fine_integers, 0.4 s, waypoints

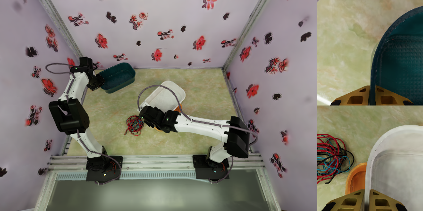R 232 38 165, 62 31 -72, 68 -67 30, 3. L 452 369 157, 44 6 -90, 53 -82 21, 3. Camera -113 0 851, 50 -1 -86, -1 -100 0
23204,3780,16463,-26161,-12765,-11737,289,45242,36932,15720,28399,9097,6816,287

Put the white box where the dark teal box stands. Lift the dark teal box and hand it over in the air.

31174,12968,17565,-24471,-11794,-13033,9,49989,43052,14639,28752,5873,5861,4
